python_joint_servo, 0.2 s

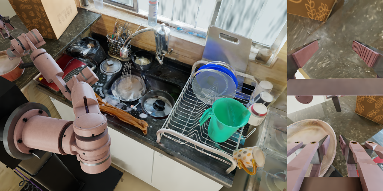R joints -24 127 57 -56 21 67 10, 280 287 417, 27 70 -66, 90 -42 -8, 26. L joints -128 -57 100 -141 -64 136 -29, 388 451 409, 31 1 -95, -63 -75 -21, 81. Camera -138 -661 1162, 53 29 -79, 48 -88 0
right.servo_j([-0.414, 2.222, 1.001, -0.974, 0.360, 1.167, 0.176])
right.gripper.move(0.026)
left.servo_j([-2.241, -0.989, 1.741, -2.455, -1.116, 2.382, -0.507])
left.gripper.move(0.081)

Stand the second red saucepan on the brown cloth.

right.servo_j([-0.314, 2.199, 1.026, -0.998, 0.415, 1.245, 0.216])
right.gripper.move(0.033)
